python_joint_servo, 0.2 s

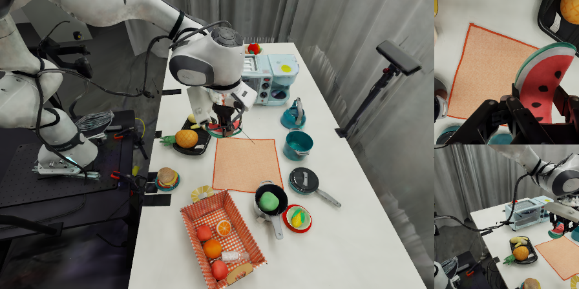R joints -22 14 6 -114 7 127 -24, 581 -135 234, 2 12 -99, -8 99 12, 45. Camera 463 -626 793, 12 60 -79, 98 -20 -1
arm.servo_j([-0.376, 0.242, 0.111, -1.982, 0.116, 2.220, -0.416])
arm.gripper.move(0.045)

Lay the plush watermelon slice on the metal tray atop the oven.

arm.servo_j([-0.322, 0.183, 0.129, -2.025, 0.070, 2.233, -0.274])
arm.gripper.move(0.006)
